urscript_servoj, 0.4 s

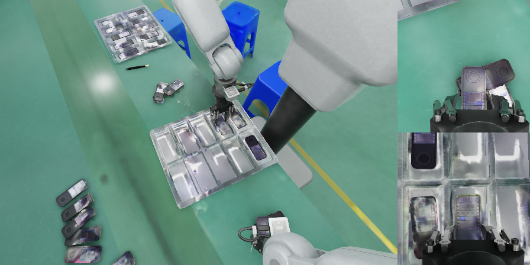R joints 30 55 -126 124 77 -28 21, 209 -152 21, 1 11 -99, 99 -12 0, 47. L joints 143 47 -60 -94 -22 3 42, 334 287 45, -22 -8 -97, -87 47 16, 64. Camera 522 177 755, -25 -40 -88, -85 52 0
servoj([0.5313, 0.9583, -2.1941, 2.1605, 1.3400, -0.4903, 0.3676]) # right
rq_move(122) # right
servoj([2.4947, 0.8200, -1.0420, -1.6324, -0.3884, 0.0518, 0.7290]) # left
rq_move(72) # left

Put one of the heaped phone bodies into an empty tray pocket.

servoj([0.5405, 0.9993, -2.2222, 2.1479, 1.3650, -0.4540, 0.3792]) # right
rq_move(153) # right
servoj([2.5068, 0.8237, -1.0440, -1.6230, -0.3872, 0.0498, 0.7231]) # left
rq_move(76) # left
